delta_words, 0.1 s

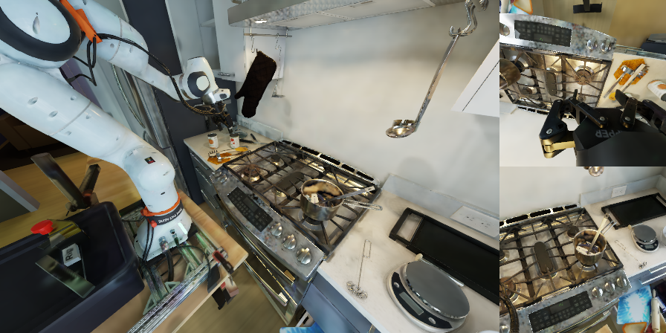R -140 335 807, 23 97 10, -71 10 70, 88. Camera 639, -2 58 82, 100 3 0

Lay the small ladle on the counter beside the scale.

R right 7 down 2 near 6 cw 1 close 39
